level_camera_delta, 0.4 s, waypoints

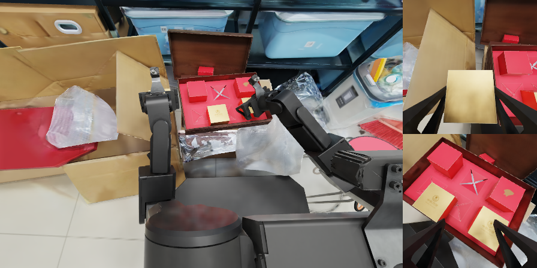R 192 603 381, -45 77 45, 75 4 66, 93. L -143 552 365, -18 75 64, 98 8 18, 80. Camera 1091, 2 93 38, 100 -2 0

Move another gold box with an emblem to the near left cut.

R464493494501448493505 L500500500500500500498
